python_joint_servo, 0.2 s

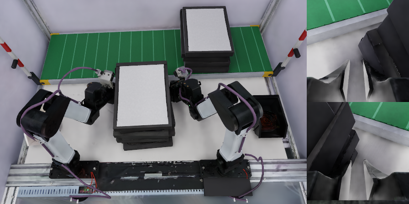R joints 25 104 30 50 -8 8, 361 -99 37, 75 52 -40, 48 -85 -20, 23. L joints -21 99 25 48 4 -7, 360 150 34, 81 -39 -44, -36 -92 15, 24. Camera -177 -51 953, 46 3 -89, 0 -100 -4
right.servo_j([0.443, 1.809, 0.521, 0.865, -0.136, 0.146])
right.gripper.move(0.023)
left.servo_j([-0.360, 1.731, 0.441, 0.840, 0.077, -0.120])
left.gripper.move(0.024)

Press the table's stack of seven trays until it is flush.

right.servo_j([0.417, 1.818, 0.487, 0.908, -0.100, 0.111])
right.gripper.move(0.025)
left.servo_j([-0.336, 1.750, 0.445, 0.855, 0.152, -0.100])
left.gripper.move(0.025)
